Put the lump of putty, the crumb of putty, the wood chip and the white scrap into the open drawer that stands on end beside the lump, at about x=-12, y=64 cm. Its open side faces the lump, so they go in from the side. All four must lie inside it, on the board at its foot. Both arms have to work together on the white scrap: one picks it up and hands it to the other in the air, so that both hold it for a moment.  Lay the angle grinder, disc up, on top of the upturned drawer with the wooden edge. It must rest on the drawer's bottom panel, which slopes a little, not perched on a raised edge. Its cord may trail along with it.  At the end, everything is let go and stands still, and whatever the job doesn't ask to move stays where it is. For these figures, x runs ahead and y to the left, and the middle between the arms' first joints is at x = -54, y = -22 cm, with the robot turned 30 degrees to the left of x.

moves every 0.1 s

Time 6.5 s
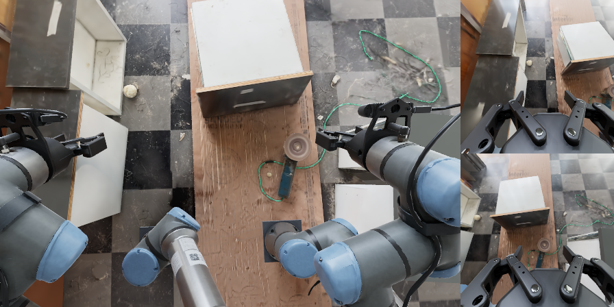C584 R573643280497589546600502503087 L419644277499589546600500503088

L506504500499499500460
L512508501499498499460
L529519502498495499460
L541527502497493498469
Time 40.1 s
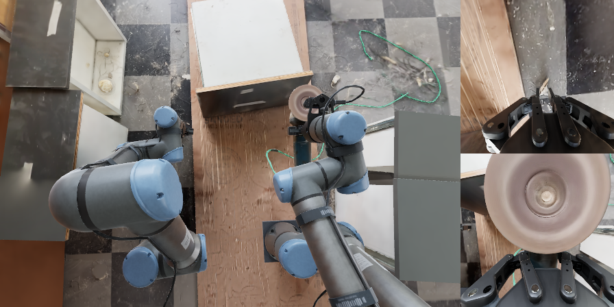C584 R571703292500598518600500500057 L453774303500600500401500510022

R485487545500495500490 L490467512497507503490
R479487563500494500490 L475469527493514507490
R478492568499495500490 L466475537490519510490
R476498573499496500490 L455479549487526513490
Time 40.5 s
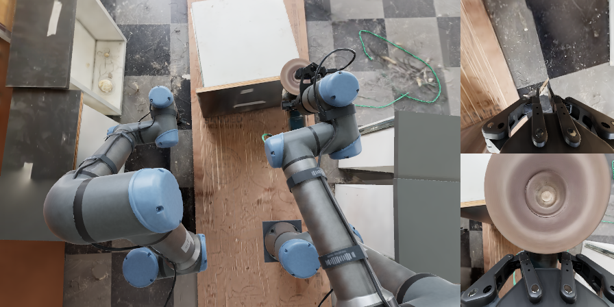C584 R564699315499598518600500507057 L443763313490599492405493529022

R476502572499497500490 L452480553486529515490
R476505572500497499490 L449481557485530516490
R476504572500497499490 L449482556485530515490
R476505572500497500490 L448485557485528514490
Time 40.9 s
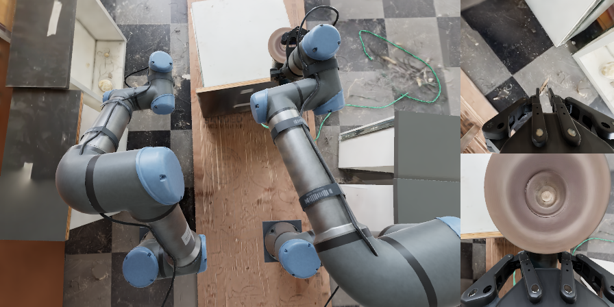C584 R556699342499598518599499511057 L425756334466592482425484564022

R477505573499497500490 L448487558485528514490
R476505572 L448492558486526514490
R477505573499497499490 L448494558487525513490
R478508569498498500490 L447498558488523512490
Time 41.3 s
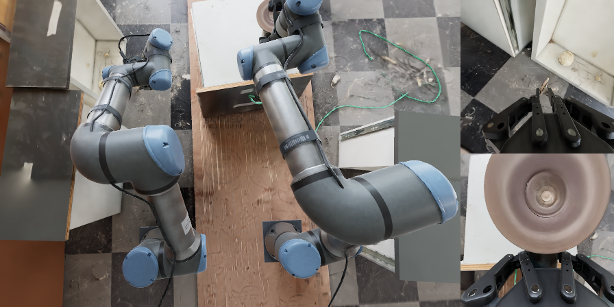C584 R547700369498598518599500514057 L406752356444581483453486587022

R479512566497497500490 L446500559488522511490
R484521556494499499490 L446502559488522511490
R489529548491499498490 L447503559489521511490
R494533536490500498490 L451506552491519510490
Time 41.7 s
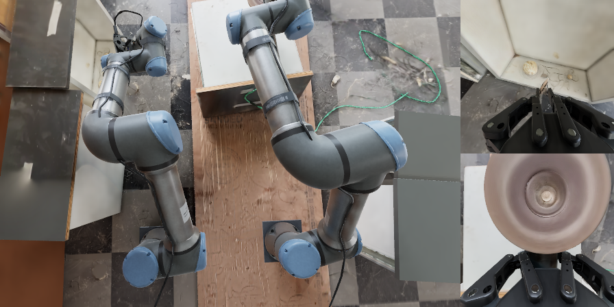C584 R542708390499600510599500516057 L387752378430570490480495598022

R495532528492500499490 L455508546492516508490
R497526514495500499490 L460519529494511505490
R498519507 L461527517496506503490
R500510500 L467534504498502501490
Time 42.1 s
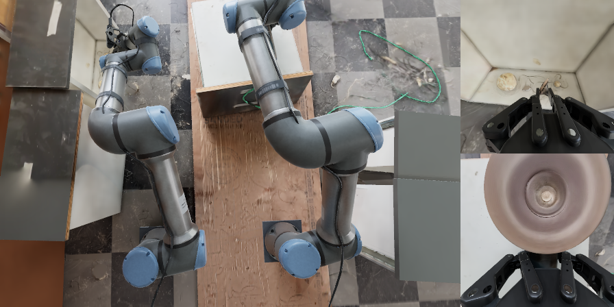C584 R541716395500600504599500516057 L372759389424565495493500600022

R500505501 L471534500
R500502499 L482527498
R500502499 L489521499
R500502499 L496510500
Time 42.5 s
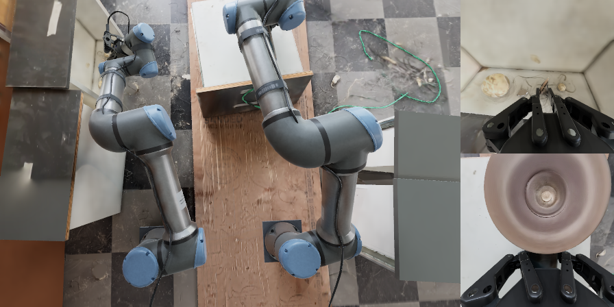C584 R541717395500600504599500516057 L366768389424565494493501600022

L498506500
hold
hold
hold
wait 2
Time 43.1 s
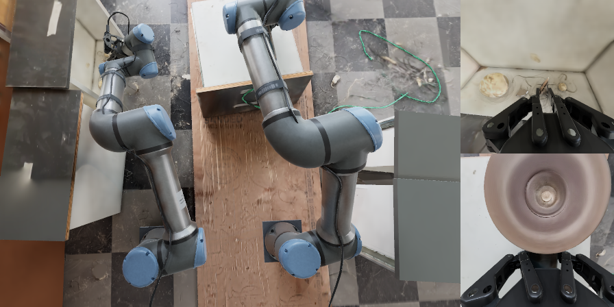C584 R541717395500600504599500516057 L365768389424565494493501600022

hold
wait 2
R500500500500500500530 L500500500500500500517
R500500500500500500531 L500500500500500500517
R501493499500500500531 L505492500500500500517
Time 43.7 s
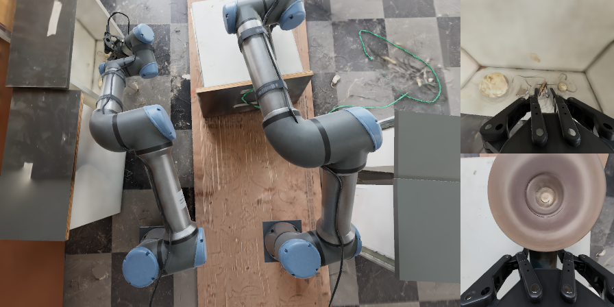C584 R541716395500600504599500516069 L365768389424565494493501600034

R501486497500500500524 L511485501500500500510
R502468490500500500511 L526466502
R503454483 L537450504
R505446475 L545441504
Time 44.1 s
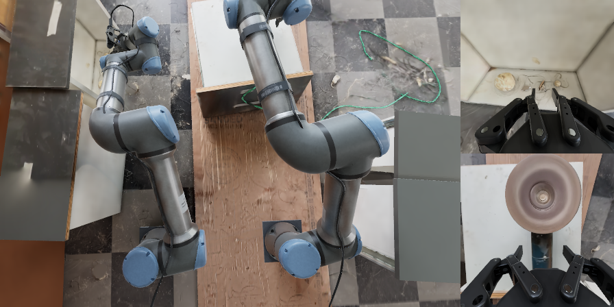C584 R542704392500600504599500516087 L375757389424565494493501600039

R506449470 L545441504
R505462475 L535456503
R503475483 L524469502
R501490493 L511485501
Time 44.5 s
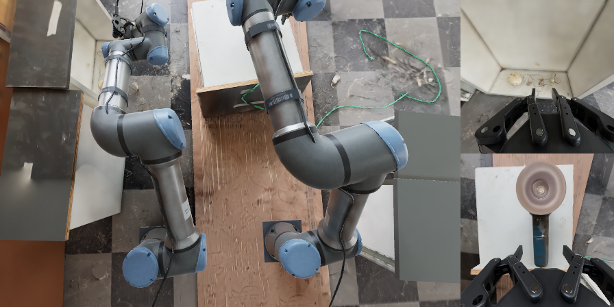C584 R543691384500600504599500516087 L387743390424565494493502600039

R501497496 L505490501
L500495501
L500496501
L500496501
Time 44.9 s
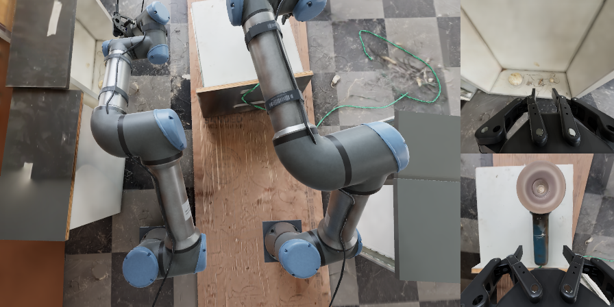C584 R543691384500600504599500516087 L387742390424565494493501600039

L500498500
hold
hold
hold
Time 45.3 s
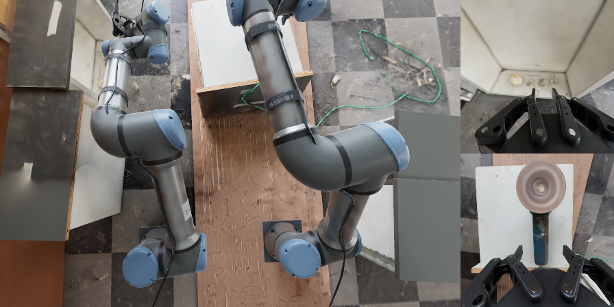C584 R543691383500600504599500516087 L387741390424565494493501600039

hold
hold
hold
hold
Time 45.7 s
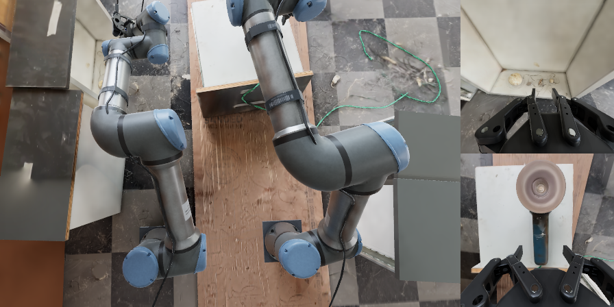C584 R543691383500600504599500516087 L387741390424565494493501600039

hold
hold
hold
hold
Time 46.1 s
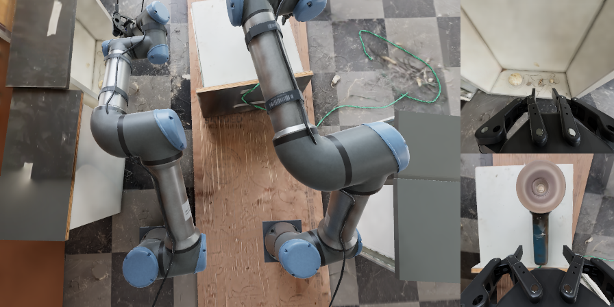C584 R543691383500600504599500516087 L387741390424565494493501600039

hold
hold
hold
hold
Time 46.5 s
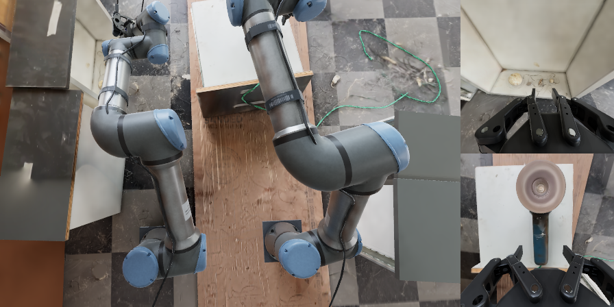C584 R543691383500600504599500516087 L387741390424565494493501600039

done
